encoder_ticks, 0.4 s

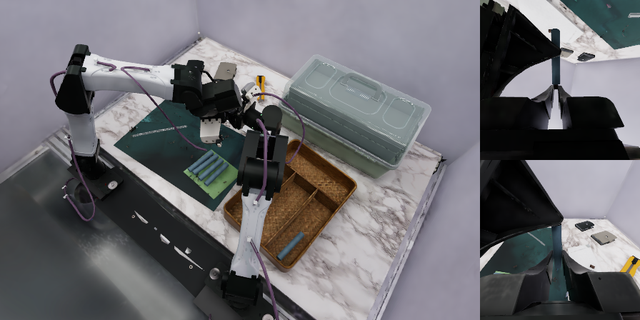R joints 27 135 76 73 -65 11, 400 70 138, -4 99 11, 100 4 2, 17. L joints -48 110 95 -58 -38 99, 386 86 201, 61 25 -75, -56 80 -19, 8. Camera -58 -349 831, 41 32 -85, 62 -79 0
2353,3585,2913,2876,1305,2172,17,1507,3301,3131,1389,1619,3180,8

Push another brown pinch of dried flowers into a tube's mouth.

2353,3583,2912,2876,1305,2172,10,1514,3289,3190,1322,1627,3186,28
